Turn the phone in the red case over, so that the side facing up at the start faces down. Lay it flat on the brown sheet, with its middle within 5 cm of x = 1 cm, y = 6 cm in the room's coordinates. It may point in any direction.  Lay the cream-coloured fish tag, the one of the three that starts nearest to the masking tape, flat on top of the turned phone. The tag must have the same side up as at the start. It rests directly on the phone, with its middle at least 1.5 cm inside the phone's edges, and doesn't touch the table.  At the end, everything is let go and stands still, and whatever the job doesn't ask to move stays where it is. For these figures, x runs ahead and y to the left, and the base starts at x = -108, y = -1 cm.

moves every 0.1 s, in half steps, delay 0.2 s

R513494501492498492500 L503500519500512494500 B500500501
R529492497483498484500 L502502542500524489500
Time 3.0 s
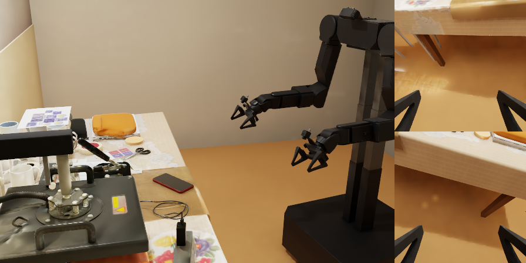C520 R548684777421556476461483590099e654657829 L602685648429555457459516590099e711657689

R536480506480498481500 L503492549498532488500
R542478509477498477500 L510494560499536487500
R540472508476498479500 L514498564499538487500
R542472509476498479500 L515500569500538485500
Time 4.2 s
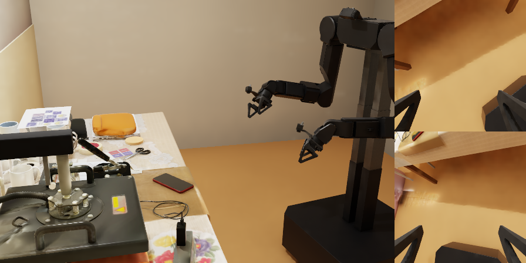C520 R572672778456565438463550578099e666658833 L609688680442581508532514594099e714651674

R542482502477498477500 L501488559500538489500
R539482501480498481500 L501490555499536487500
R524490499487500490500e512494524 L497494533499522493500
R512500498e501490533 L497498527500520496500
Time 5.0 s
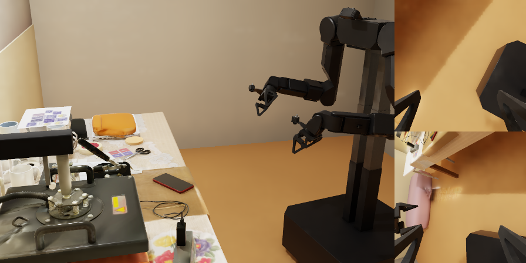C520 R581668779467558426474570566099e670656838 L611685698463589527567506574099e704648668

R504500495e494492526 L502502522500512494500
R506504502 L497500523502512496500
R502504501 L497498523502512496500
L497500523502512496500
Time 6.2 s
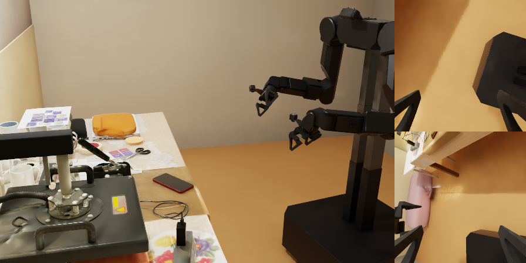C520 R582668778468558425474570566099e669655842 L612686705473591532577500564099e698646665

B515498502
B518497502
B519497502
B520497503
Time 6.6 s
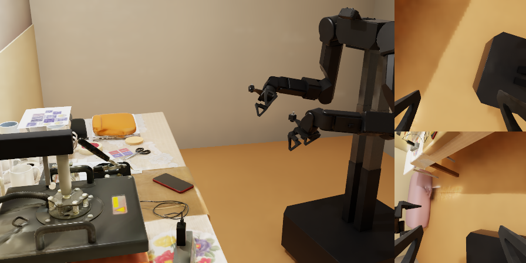C520 R580668777469558425474570566099e667655841 L610686703473591532577500564099e696645664

B520497503
B520496502
B520496502
B520496503
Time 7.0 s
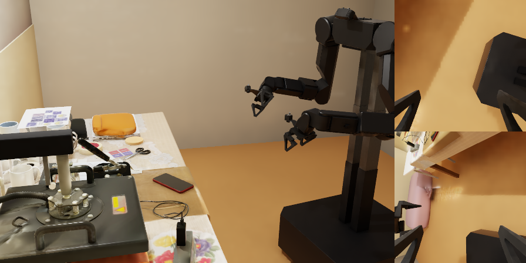C520 R575668775469558425473570566099e662655840 L605686702473591532577500564099e691645663

B519496503
B519497503
B519497502
B520497502
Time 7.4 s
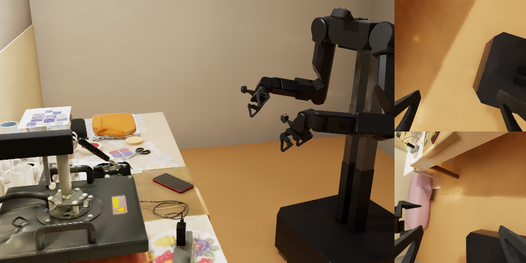C520 R570668773469558425473570566099e656655839 L601686700473591532576500565099e687645662

B520497502
B520496503
B520496503
B520496503
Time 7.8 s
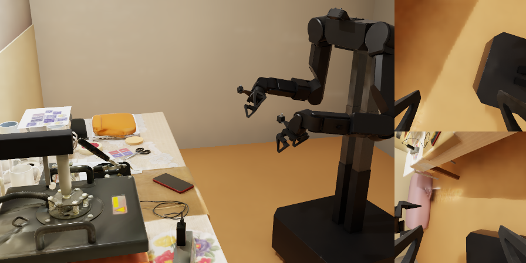C520 R565668771470558425473570566099e651655837 L596686698473591532576500565099e683645660

B520496502
B520497502
B519497502
B519497502
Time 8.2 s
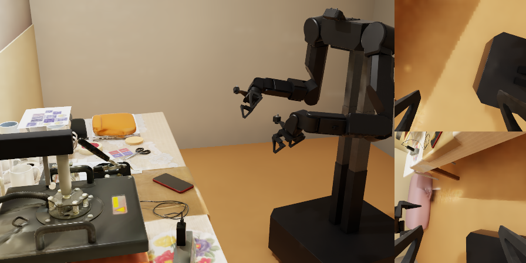C520 R560668770470558425472570566099e646655836 L592686696472591532576500565099e678645659

B519496503
B520496503
B520496503
B520497503
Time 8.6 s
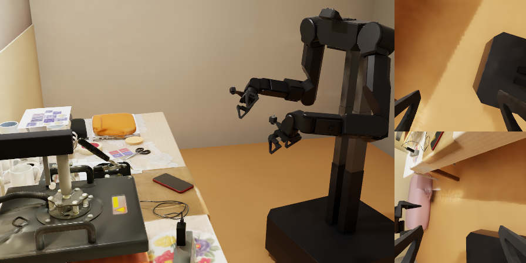C520 R556668768470558424472570565099e641655834 L588686695472591531575500566099e674645657

B520497502
B520497502
B520496502
B520496503
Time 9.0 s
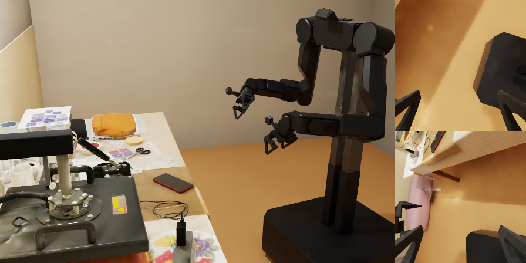C520 R551668766471558424472570565099e636655832 L583686693472591531575500566099e670645656

B519496503
B519496503
B519497503
B519497502
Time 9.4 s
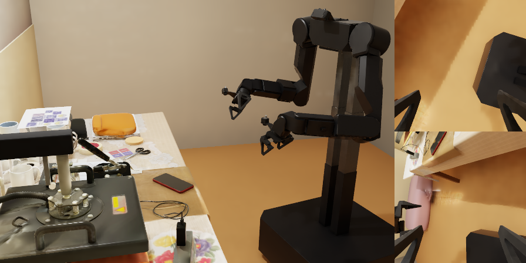C520 R546668764471558424471570565099e631655831 L579686691472591531575500566099e666645655

B520497502
B520497502
B520496502
B520496503
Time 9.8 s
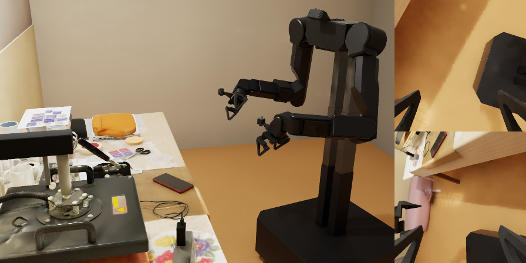C520 R542668762471558424471570565099e626655829 L574686689472591531575500567099e662645653

B520496503
B520496503
B520497503
B519497502
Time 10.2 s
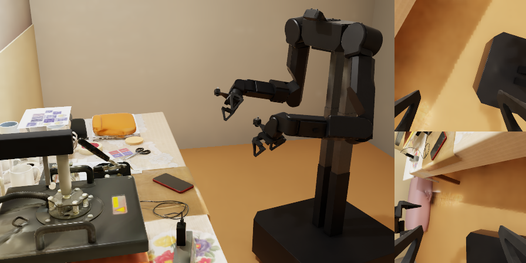C520 R537668759472558424471570565099e621655828 L570686687472591531574500567099e657645652

B519497502
B519496502
B520496502
B520496503
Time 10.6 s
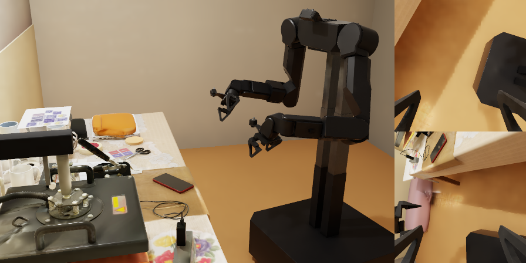C520 R532668757472558424471570565099e616655826 L566686685472591531574500567099e653645650

B520496503
B520497503
B520497502
B519497502
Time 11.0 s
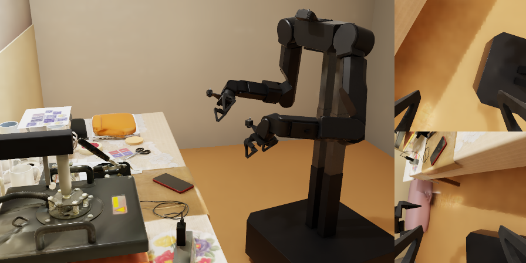C520 R527668755472558424470570565099e611655824 L561686683471591531574500568099e649645649

B519496502
B519496503
B520496503
B520497503
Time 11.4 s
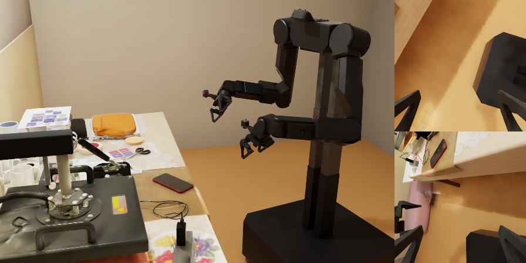C520 R523668753473558424470570564099e606655822 L557686682471591531573500568099e645645647

B520497503
B520497502
B520496502
B520496502
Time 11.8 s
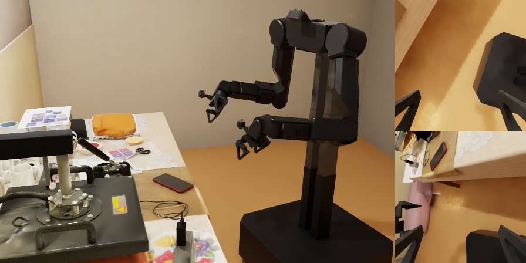C520 R518668751473558423470570564099e601655821 L553686679471591530573500568099e641645646

B519496502
B519496503
B519497503
B520497503
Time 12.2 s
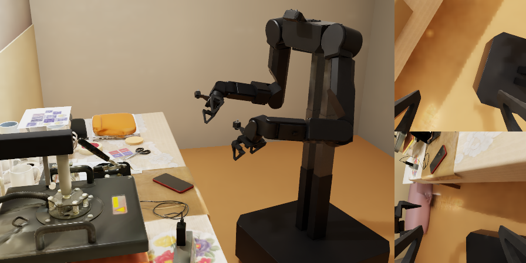C520 R513668749473558423469570564099e596655819 L548686678471591530573500569099e636645644

B520497502
B520496502
B520496502
B520496503
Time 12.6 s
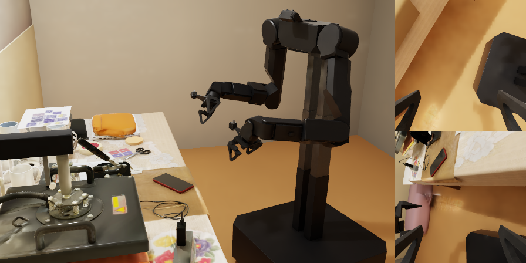C520 R509668747474558423469570564099e591655817 L544686675471591530572500569099e632645642

B519496503
B519497503
B519497503
B520497502
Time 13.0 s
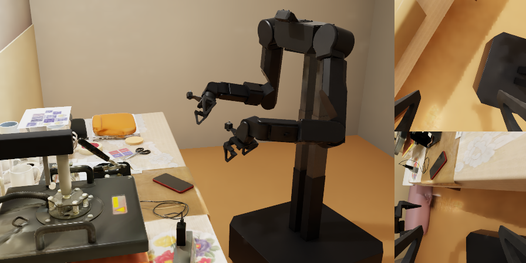C520 R504668745474558423469570564099e586655815 L539686673471591530572500569099e628645641

B520496502
B520496502
B520496503
B520496503
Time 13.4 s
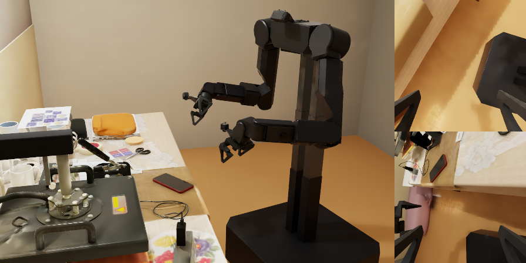C520 R500668742475558423468570564099e581655813 L535686671471591530572500570099e624645639

B519497502
B519497502
B519497503
B520496503
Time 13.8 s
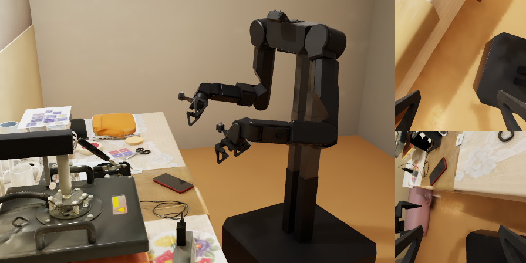C520 R495668740475558423468570564099e577655812 L531686670470591530571500570099e620645638

B520496502
B520496502
B520496502
B520497503
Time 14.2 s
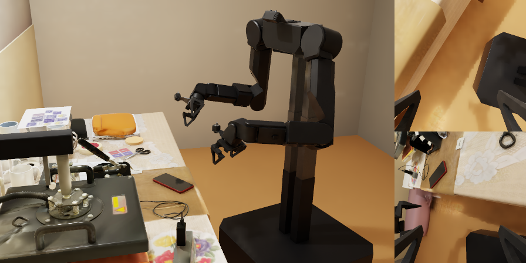C520 R490668738475558423468570563099e571655810 L527686667470591530571500570099e616645636

B519497503
B519497503
B519496503
B520496502
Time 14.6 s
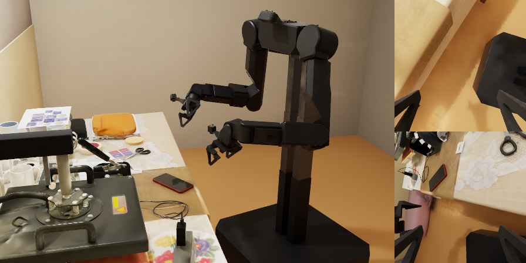C520 R486668735476558423468570563099e566655808 L522686665470591529571500571099e611645634

B520496502
B520496502
B520497503
B520497503
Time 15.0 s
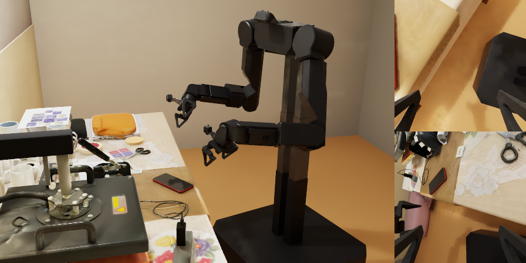C520 R481668733476558422467570563099e561655806 L518686663470591529570500571099e607645632

B519497503
B519497502
B519496502
B519496502
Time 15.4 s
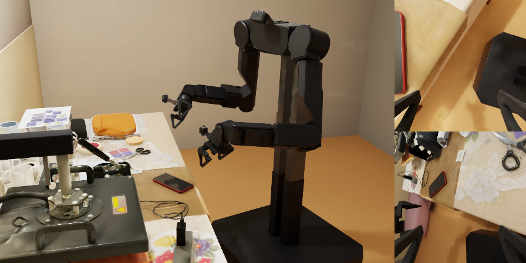C520 R477668731476558422467570563099e556655804 L514686661470591529570500571099e603645631

B520496503
B520496503
B520496503
B520497502
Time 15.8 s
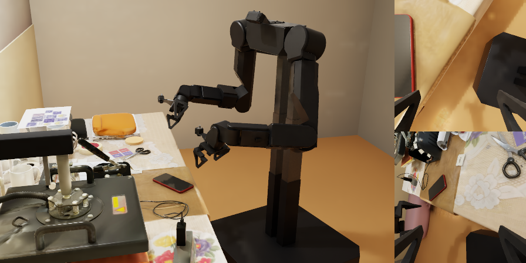C520 R472668729477558422467570563099e552655802 L510686659470591529570500572099e599645629

B520497502
B520497503
B520497503
B519496502
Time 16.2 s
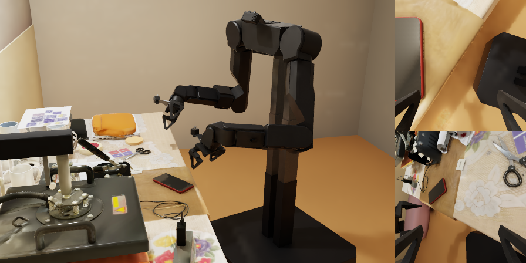C520 R467668726477558422466570563099e547655800 L505686656470591529569500572099e595645627

B519496502
B519496502
B519496503
B520497503
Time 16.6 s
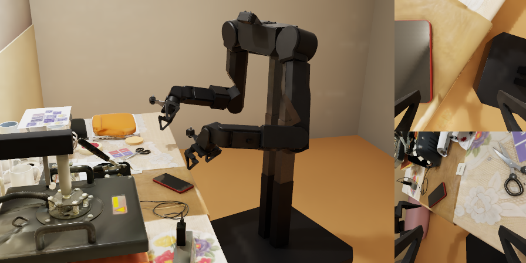C520 R463668724477558422466570563099e542655798 L501686654469591529569500572099e591645625

B520497503
B520497503
B520497502
B520497502
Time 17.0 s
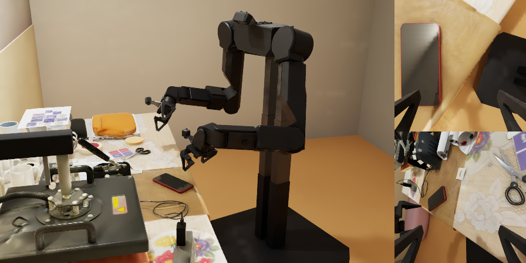C520 R458668721478558422466570562099e537655796 L497686652469591529569500573099e587645623

B519497502
B519496503
B519496503
B520496503
